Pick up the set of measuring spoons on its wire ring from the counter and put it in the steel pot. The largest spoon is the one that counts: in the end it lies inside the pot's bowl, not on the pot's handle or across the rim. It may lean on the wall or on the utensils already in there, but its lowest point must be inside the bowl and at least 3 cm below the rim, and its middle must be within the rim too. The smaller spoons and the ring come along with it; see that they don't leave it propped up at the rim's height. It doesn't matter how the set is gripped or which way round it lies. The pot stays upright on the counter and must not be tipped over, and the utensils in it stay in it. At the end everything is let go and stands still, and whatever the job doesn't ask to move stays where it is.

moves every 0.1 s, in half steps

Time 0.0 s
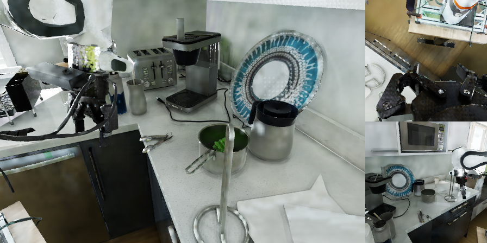C532 R443581356486596478416501555087e357504300

R511508523501508498474
R522518546502516496474
R534526571504524493477
R542530587504530493487
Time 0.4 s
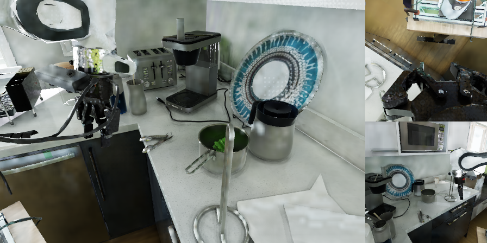C532 R444583360487597479419502559064e359504301

R546528596504532493500
R550528598504534493500
R551526599505534494500
R550526598505534494500
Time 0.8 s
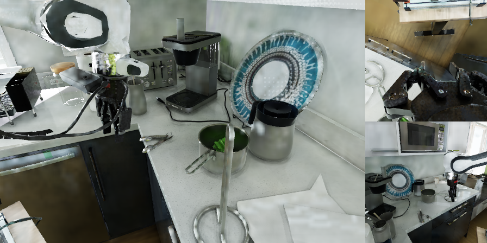C532 R451589374488598484430504572061e367502310

R550526598505534494500
R550526598505534494500
R550526598504534493500
R550526598504534493500
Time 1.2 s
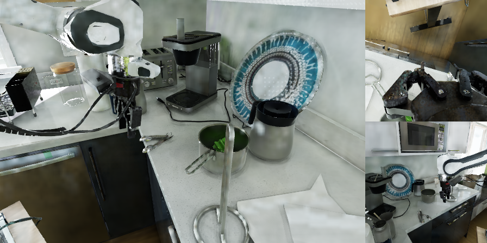C532 R457594386490599488442504582061e374501318

R549526600505534494500
R549526600505534494500
R550528598505536494500
R550530598505538494500
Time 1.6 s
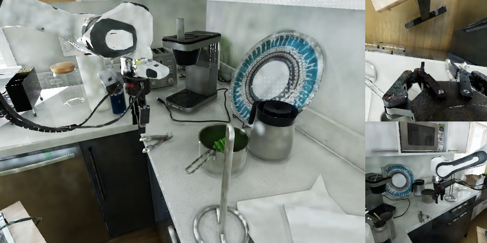C532 R463598399492599491457504590061e381503326

R545528589505534494500
R544530591506538492500
R544532591506544492500
R534522571505534494500
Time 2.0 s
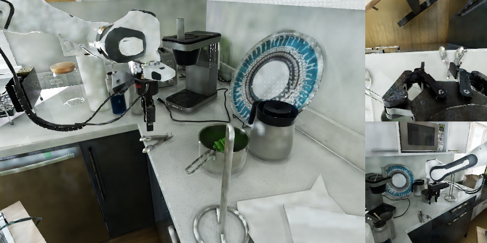C532 R468603409495600494472504596061e387504333

R533526572504530496500
R536530576506528496500
R533526570506524496500
R534536575504520496500
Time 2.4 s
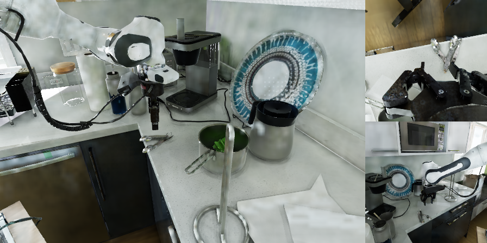C532 R473608418498600497485503599061e392507339

R537544579504518497500
R539546579504516497500
R532538565503512499500
R530536557503512499500
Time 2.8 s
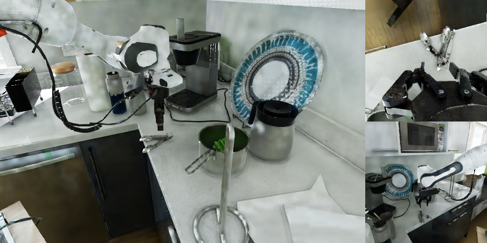C532 R477614427499600498491502600061e398511346

R526532551503512499500
R524528546503512499500
R520524541503510499500
R517520537503510499500
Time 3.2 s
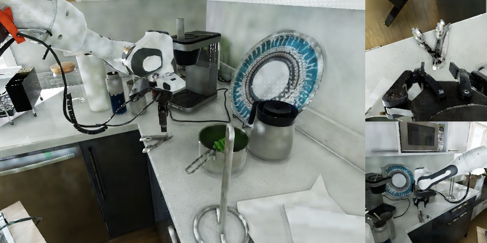C532 R479619431499600498495502600061e401515350

R514516534503508499500
R512514530503508499500
R511514528503506499500
R512514526503506499500
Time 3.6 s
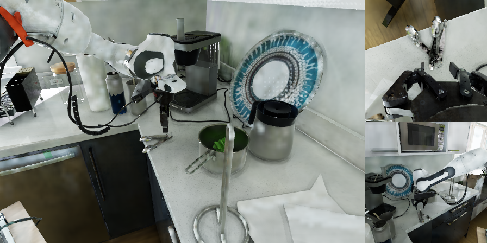C532 R480621434500600498497501600061e402516352

R512514526503506499500
R510508521503506499500
R509504518
R506502514
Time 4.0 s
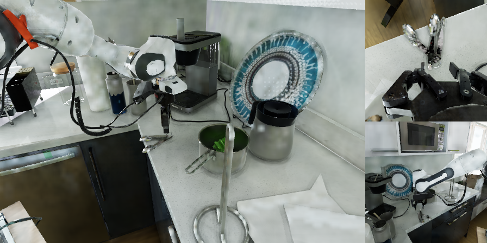C532 R481622435500600499499501600061e403517353

R505500513
R505500513
R505500513
R504500511
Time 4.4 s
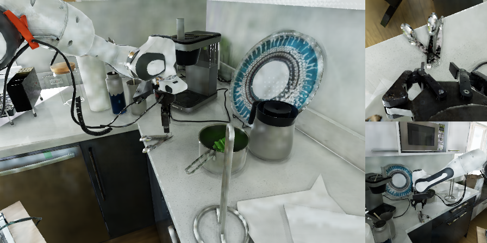C532 R482622436500600499500501600061e404518353

R503500508
R500502504
hold
hold
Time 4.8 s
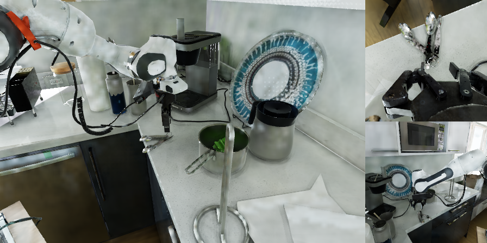C532 R482623437500600500500500600061e404518354

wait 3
R504512493500504500500
R508526488500508500500
R509528487500508500500
R507534486500506500500
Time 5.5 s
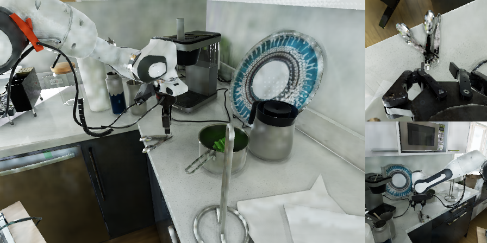C532 R482624437500600500503500600061e405519354

R505534485
R503532486
R501528485
R501524485
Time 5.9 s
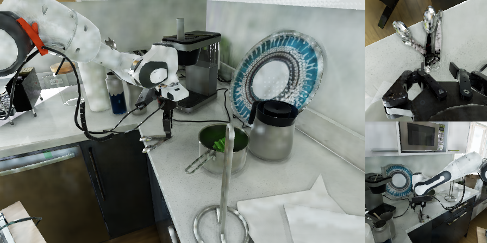C532 R483629437500600500504500600061e406520356

R501522485
R502522483
R502520483
R501514485500502500460
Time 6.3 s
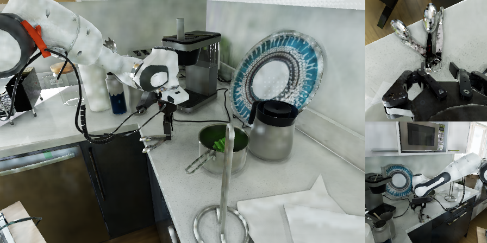C532 R483632437500600500504500600060e407521356

R499510484500502500460
R499506484500502500460
R499504484500500500460
R498502486498500499462
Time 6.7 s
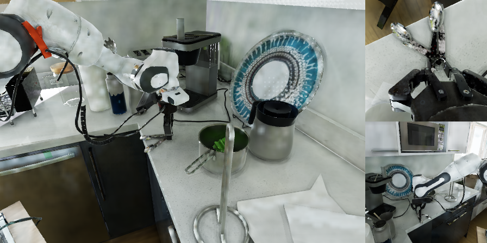C532 R483632437500600500505500600036e407521356

R498502486498500499464
R498502486498500499464
R498502486498500499464
R497502487
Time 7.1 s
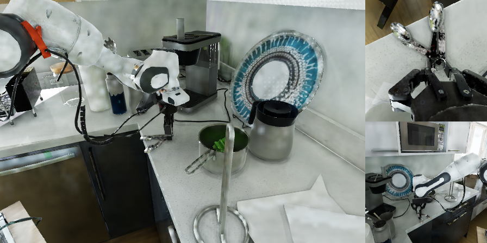C532 R484633436500600500505500600036e407521356

R495502491
R496502494
R495502497
hold
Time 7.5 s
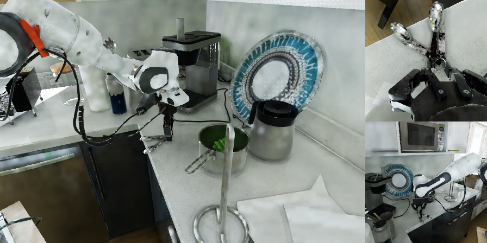C532 R484633435500600500506500600036e406520355

hold
hold
hold
hold
R503472499
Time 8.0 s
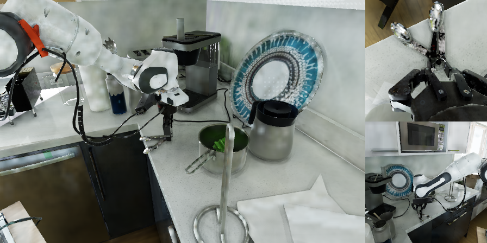C532 R483633435500600500505500600036e406520355

R505444498
R508396497501500498490
R511354496502500496490
R513324495
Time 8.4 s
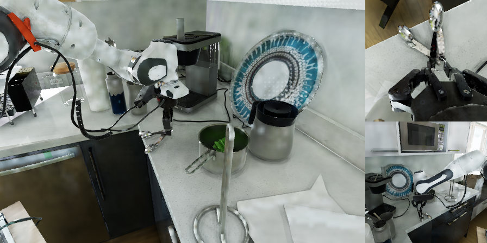C532 R484622435501600500505500600036e404518353

R511360496
R511360496500502496490
R518364495
R525350495500502496490
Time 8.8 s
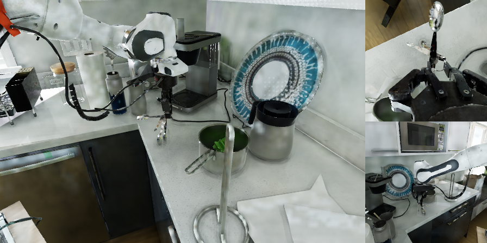C532 R484603433503600501505499600036e400513348

R542340487
R555334478501502494490
R573352469503504481490
R585372464503506470490
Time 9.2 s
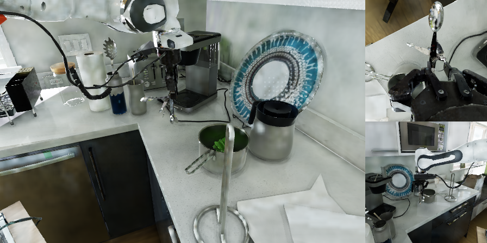C532 R492582430510600501508498600036e398512346

R587406458503508463490
R589428459505510462490
R579446466506510465490
R577462462506510465490
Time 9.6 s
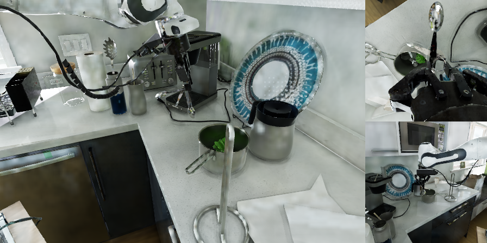C532 R505573424528596502510495599036e397510342

R579470457506512465490
R576474455508512466490
R579476452508512462490
R580476450510512458490
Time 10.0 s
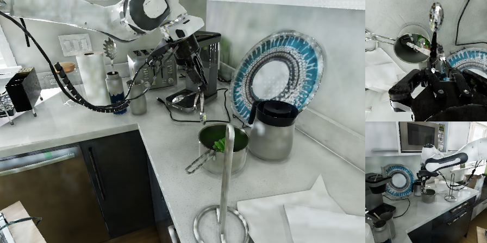C532 R516571418543590502514492599036e396509340

R557478461507510468490
R557484461507508472490
R561484463506508474490
R561482463507508477490
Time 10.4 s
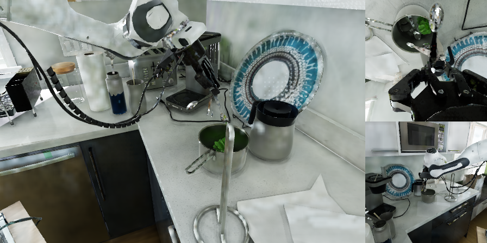C532 R526572413557582501516488598036e396508338

R557490466505506480490
R554494473505506485490
R549496477504504487490
R546498485504504488490
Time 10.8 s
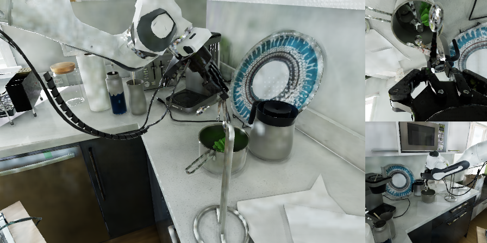C532 R533573407563578501517485598036e397508337

R544496488504504491490
R539494493504504493490
R537490494504502493490
R537488494502502492490
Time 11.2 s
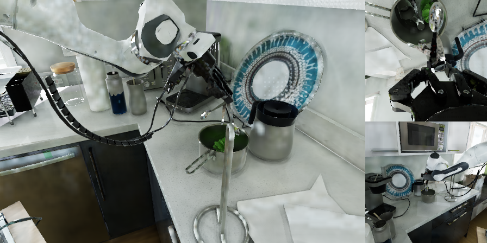C532 R536575405564577501517485597036e398509338

R537488494502502492490
R537488494502504492490
R533488496504504493490
R530484499504504493490
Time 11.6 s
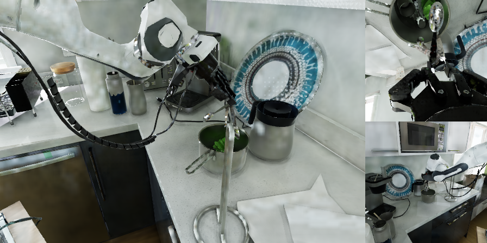C532 R538576404565576501517485597036e399509338

R526482502503502495490
R523480503503502495490
R521480502503502495490
R521480502503502495490
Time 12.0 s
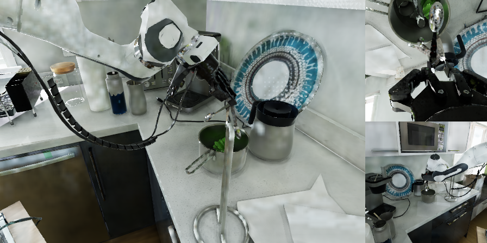C532 R538576404566575501517484597036e399509338

R521482502
R516484504
R511492505
R505498507
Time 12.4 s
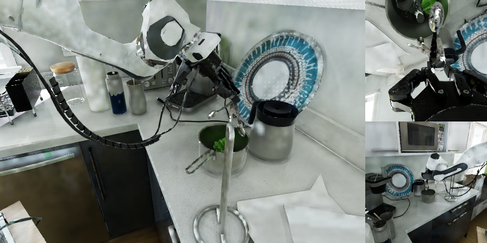C532 R541574404567574501518483597036e400510339

R502502505
hold
hold
hold
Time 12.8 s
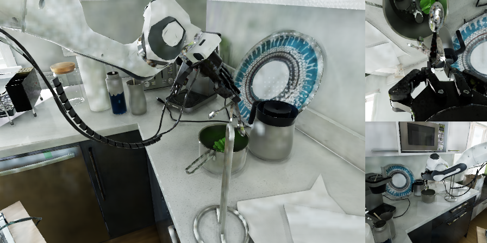C532 R541574405567574501518483597036e401510339

R497498496
R496498498
R496500498
R496500498
R496500498
R496500498
R496500498
R496500498
R496500498
R496500498
R496500498
R496498498
R497504496
R500510496
R501516494
R501516494
R501522494
R503524495
R505526494
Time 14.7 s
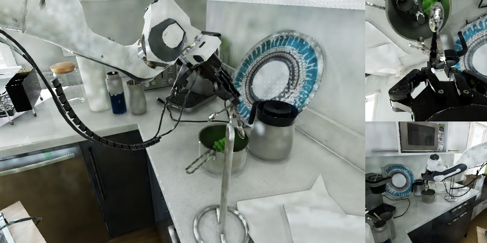C532 R541576403567575500518484597036e401510339

R506524496
R508524497
R510526498
R512528499
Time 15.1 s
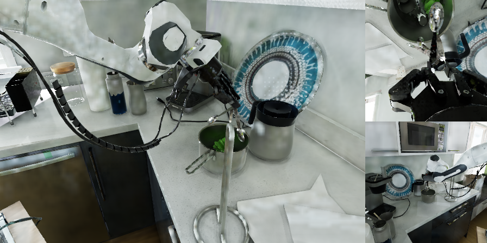C532 R541578402566575499519485597036e401510339

R511524501
R511524501
R511524501
R512526499
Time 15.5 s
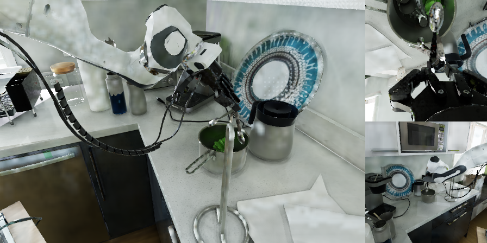C532 R541581402566575499519485597036e402511339

R512524499
R512526499
R510526498
R510528498
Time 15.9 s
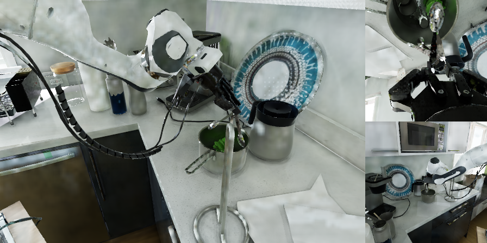C532 R542583402566575499519485597036e402511340

R510524498
R509524500
R509524500
R508526502
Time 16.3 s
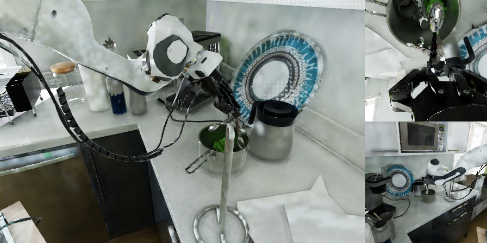C532 R542586402566575499519485597036e403512340

R508524502
R508524502
R509526500
R509526500
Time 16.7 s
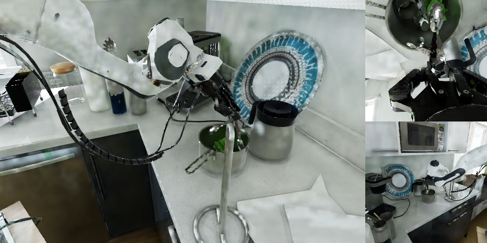C532 R542588402566575499519485597036e404512341

R506524501
R506524501
R506524501
R506526501
